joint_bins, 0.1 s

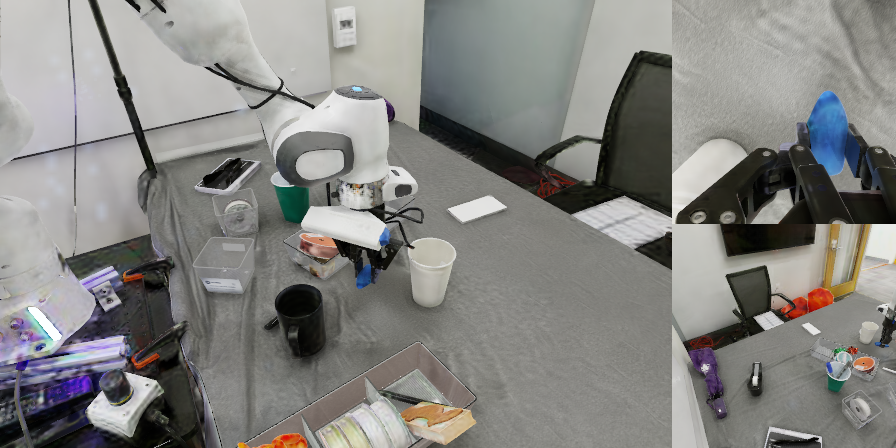R joints -31 29 11 -122 -11 151 -45, 539 -191 78, 1 -2 -100, -53 85 -2, 31. Camera 244 -727 617, 34 75 -57, 89 -45 -6

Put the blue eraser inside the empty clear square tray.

130 112 130 114 134 127 135 1
